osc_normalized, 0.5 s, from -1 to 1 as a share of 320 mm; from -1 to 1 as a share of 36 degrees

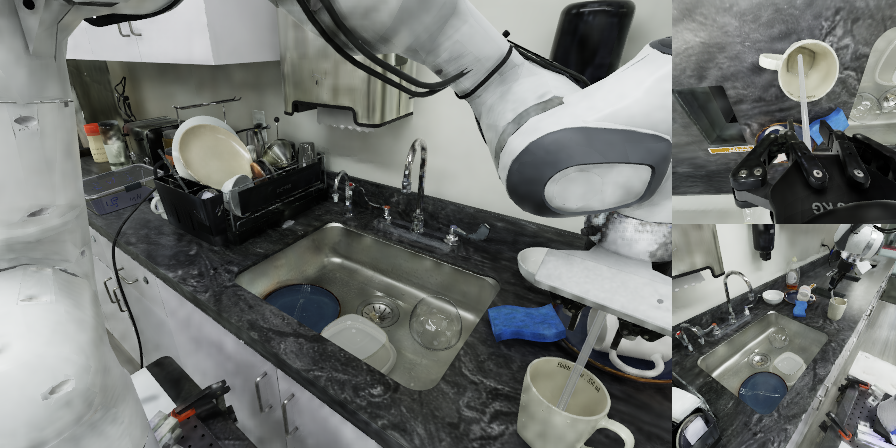R 480 -395 165, 27 -2 -96, 6 100 0, 43. Camera 1 -376 507, 66 59 -46, 66 -75 -2

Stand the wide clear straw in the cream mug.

[-0.041, 0.004, 0.175, 0.000, 0.000, 0.000, 0.04]
